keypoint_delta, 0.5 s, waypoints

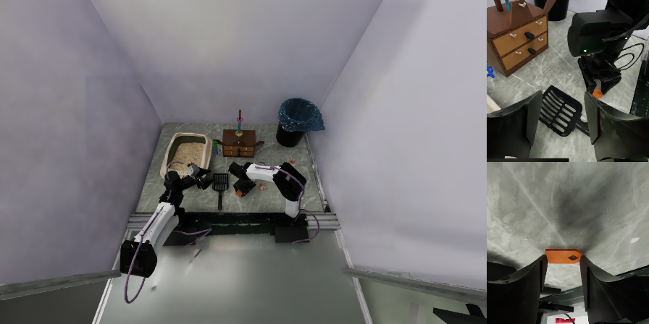R 23 943 331, 1 100 -1, 73 -2 -68, 46. L -140 778 369, 85 5 53, 53 -11 -84, 57. Camera 957, 4 86 50, 100 -4 0

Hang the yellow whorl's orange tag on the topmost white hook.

R520446502419471474425507546 L497498493507496454532478468
